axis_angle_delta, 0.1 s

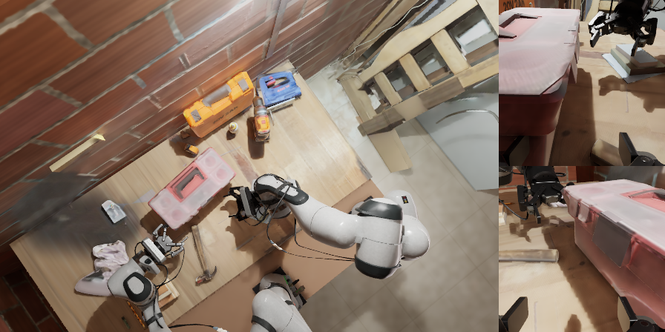R 447 218 92, 33 84 -44, 93 -37 0, 90. L 491 443 84, 7 -90 -43, -99 -10 4, 90. Camera 449 85 1373, 6 -5 -100, -61 -79 0

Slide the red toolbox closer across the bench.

right position: 0.2 -0.2 1.1; rotation: 0.68 -0.23 -0.69 2.2; gripper: 8.9
left position: 0.2 -1.8 1.5; rotation: -0.76 -0.62 0.22 2.1
